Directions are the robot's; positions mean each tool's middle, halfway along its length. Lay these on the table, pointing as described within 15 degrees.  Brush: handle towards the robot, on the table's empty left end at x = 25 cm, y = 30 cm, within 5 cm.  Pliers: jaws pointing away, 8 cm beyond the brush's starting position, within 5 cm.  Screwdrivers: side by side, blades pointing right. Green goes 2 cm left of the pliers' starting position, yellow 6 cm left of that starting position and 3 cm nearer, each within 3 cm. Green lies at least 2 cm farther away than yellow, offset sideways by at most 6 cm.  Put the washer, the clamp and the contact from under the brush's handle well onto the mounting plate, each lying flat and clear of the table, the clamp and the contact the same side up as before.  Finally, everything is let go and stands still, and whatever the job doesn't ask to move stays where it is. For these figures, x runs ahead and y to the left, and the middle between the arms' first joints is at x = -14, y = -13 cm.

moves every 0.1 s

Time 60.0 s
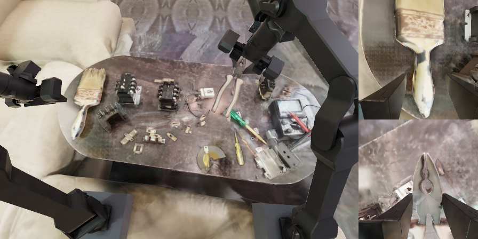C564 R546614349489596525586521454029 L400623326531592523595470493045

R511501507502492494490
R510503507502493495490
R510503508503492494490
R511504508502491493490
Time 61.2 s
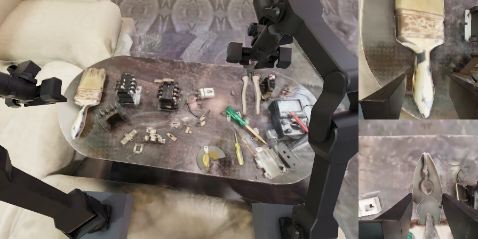C564 R560621357503596529599500488029 L400623326531592523595470493045

R508503506502493494490
R506505505501494495490
R507506505501494496490
R505505504501496497490
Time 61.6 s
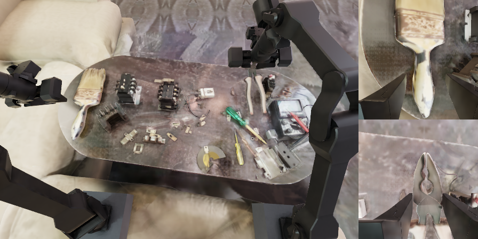C564 R563624359507595530600494497029 L400623326531592523595470493045

R502507503499498499490
R501509502498500499490
R501510501
R501510501498500500490
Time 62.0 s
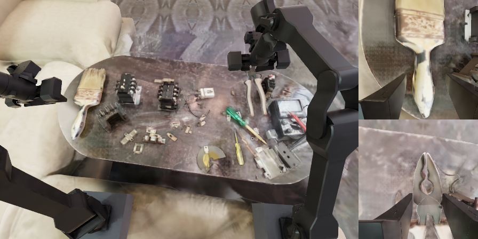C564 R564629359508596527600492498029 L400623326531592523595470493045

R500511501
R500510501498500500490
R500511501
R500511501498500500490
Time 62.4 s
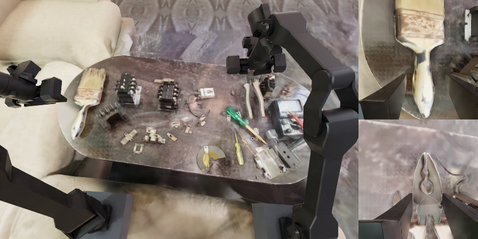C564 R564634359508597524600492498029 L400623326531592523595470493045

R500510502
R499509502498500500490
R499508501
R499507500498500500490
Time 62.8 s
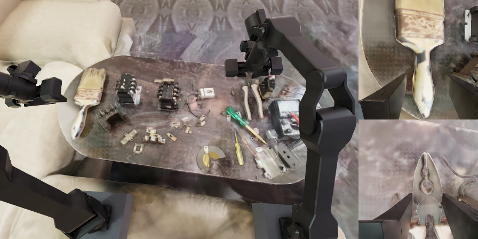C564 R564638359508597521600492498029 L400623326531592523595470493045

R500507501
R500504501
R500503501500500500490
R500504501
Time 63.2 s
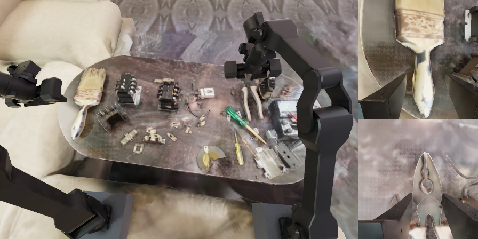C564 R564641359509598519600492498029 L400623326531592523595470493045

R500505501499500500490
R500504501
R500503501
R499503501499500500490
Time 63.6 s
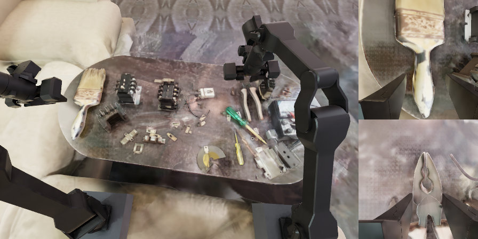C564 R564643359509598518600491498029 L400623326531592523595470493045

R499503501
hold
R500501501
R499502501
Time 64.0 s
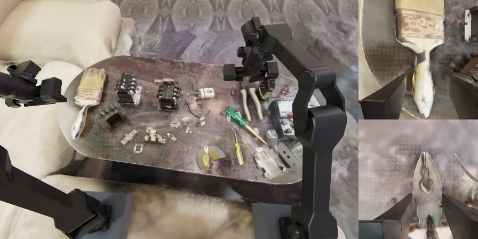C564 R564645359509598517600491498029 L400623326531592523595470493045

R500503501500500500490
R500503501
R500503501499500500490
R500503501
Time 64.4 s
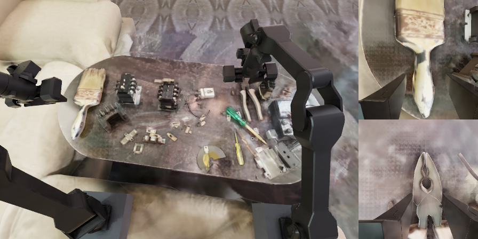C564 R564646359509598515600491499028 L400623326531592523595470493045

R499502501
hold
hold
hold
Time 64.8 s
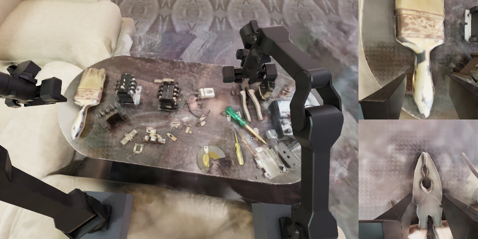C564 R564647359509598515600491499028 L400623326531592523595470493045

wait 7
R500500500500500499514
R500500500499500499514
R500499500500500500513
R500499499
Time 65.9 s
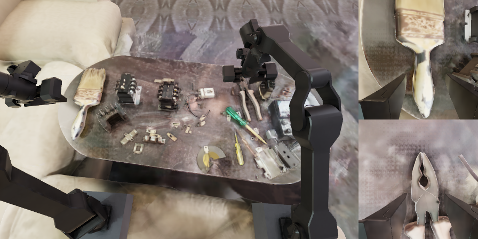C564 R564647359510598515600491499040 L400623326531592523595470493045

R499491497
R498481496
R496477491500496500500
R494478485499491500500
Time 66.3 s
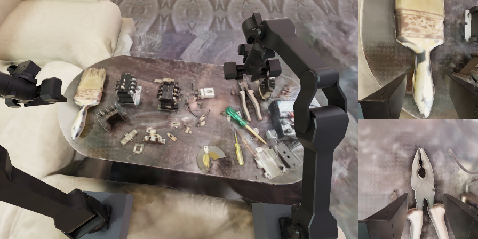C564 R563640356509598516600491502040 L400623326531592523595470493045

R491480478499486500500
R491481472500483499500
R490482470500481499496
R490481471500481499500
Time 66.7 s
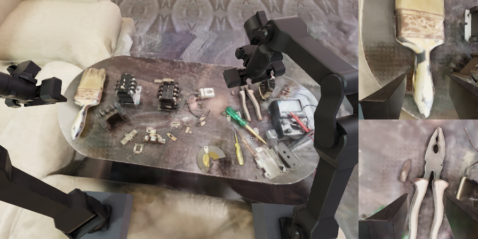C564 R560631346505598517596490525036 L400623326531592523595470493045

R493486477500485500495
R495492483500489500500
R495495487500491500500
R496496487500491499500
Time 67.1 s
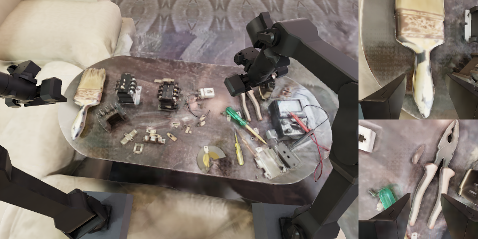C564 R559628339502598517591491540034 L400623326531592523595470493045

R497497491500494499500
R496500490502495500500
R496502489504495501500
R495503487505494501500
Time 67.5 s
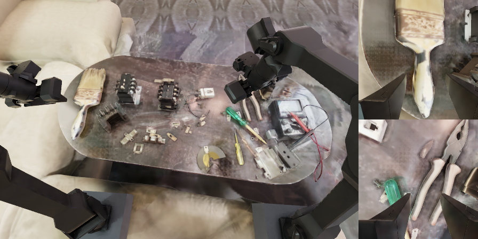C564 R557628336501598520588490546034 L400623326531592523595470493045

R496502490504495500500
R496504492504496500500
R496507491505495501500
R496509490505495501500
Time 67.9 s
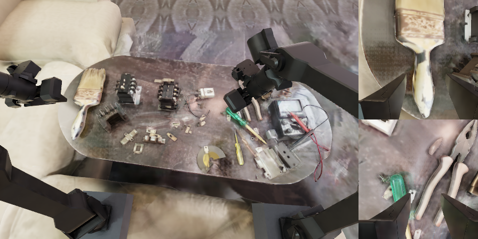C564 R556630331498596527585487552034 L400623326531592523595470493045

R497506492504496500500
R497505492503497500500
R497506492503496500500
R497506493503496501500
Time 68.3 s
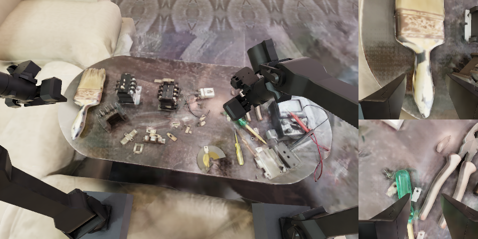C564 R555633328496595532582485555034 L400623326531592523595470493045

R497504494504497501500
R497504494503497500500
R498503497
R499502497501498500500
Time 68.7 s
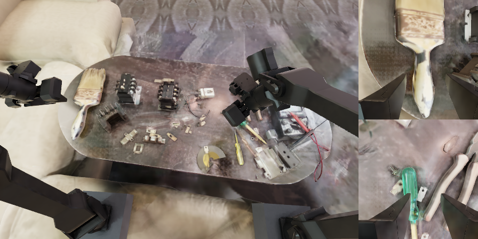C564 R554634326493594535580484558034 L400623326531592523595470493045

R499503496502498501500
R499504495502498500500
R498503496502498500500
R498503496
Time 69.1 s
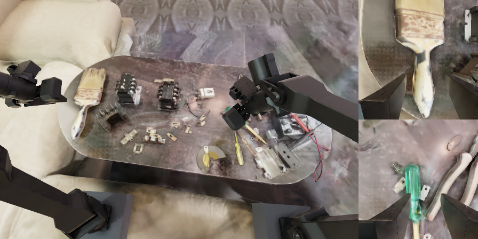C564 R553636324492592537579483559034 L400623326531592523595470493045

R498502497502499500500
R498502497
R498503497501498500500
R499502497502498500500
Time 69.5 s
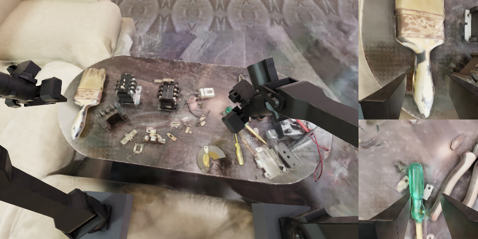C564 R553636323491592539578482560034 L400623326531592523595470493045

R499502498
R499502498
R499502497501499500500
R499502497502498501500
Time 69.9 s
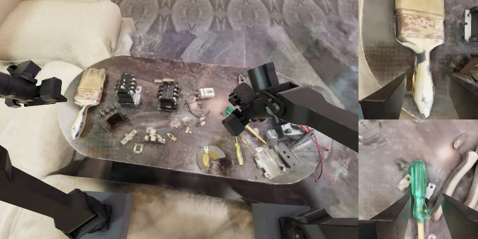C564 R553638322490591541577481561034 L400623326531592523595470493045

R498502497
R498501497501498500500
R499501498
hold
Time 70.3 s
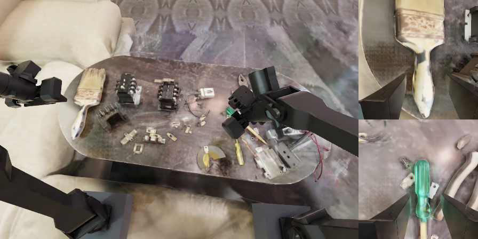C564 R552638321489590542576480562034 L400623326531592523595470493045

hold
hold
R499503502
R499508502500499500500
R500510502
